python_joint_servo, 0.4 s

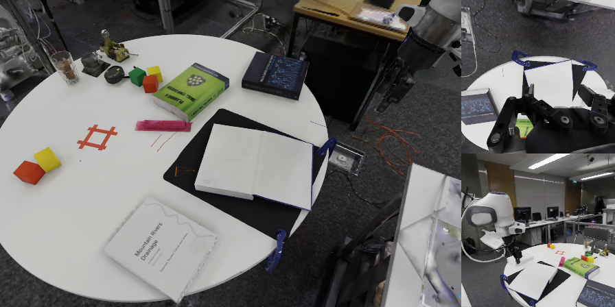R joints 0 -32 -32 -151 -4 127 -33, 359 -179 298, 18 15 -97, -12 98 13, 83. Camera 426 440 765, 29 -52 -80, -87 -49 0
arm.servo_j([-0.004, -0.561, -0.555, -2.628, -0.071, 2.214, -0.577])
arm.gripper.move(0.083)

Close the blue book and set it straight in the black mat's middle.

arm.servo_j([0.185, -0.160, -0.747, -2.365, 0.237, 2.154, -0.812])
arm.gripper.move(0.075)
